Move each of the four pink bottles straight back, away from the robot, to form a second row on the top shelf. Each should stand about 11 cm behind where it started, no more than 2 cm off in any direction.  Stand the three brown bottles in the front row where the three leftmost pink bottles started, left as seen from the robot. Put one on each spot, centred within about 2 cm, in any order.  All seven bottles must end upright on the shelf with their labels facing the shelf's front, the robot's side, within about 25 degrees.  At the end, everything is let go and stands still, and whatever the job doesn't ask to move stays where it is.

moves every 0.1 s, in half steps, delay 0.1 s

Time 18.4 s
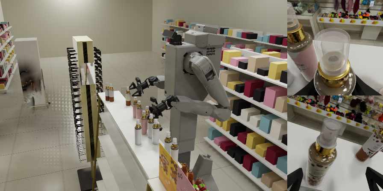C520 R470676760412536467456470585089e610685827 L500680648418536456453500588041e643695699

L457474489500504500490
L429474484498506506490e422540452
L401476474497508508490e395546436
L388476470495508507490
L402482472497506508490e398530446
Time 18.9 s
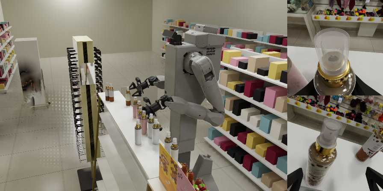C520 R470676760412536467456470585089e610685827 L487680646417540461458500591041e630701691

L415490477497506508490e419520453
L450500485496504505490
L482510492
L497508497
L501506498
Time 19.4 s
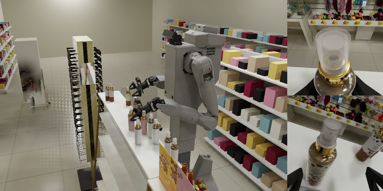C520 R470676760412536467456470585089e610685827 L473680642414537463461499592041e616705684

L503504499
L502504501
L502504501
hold
hold
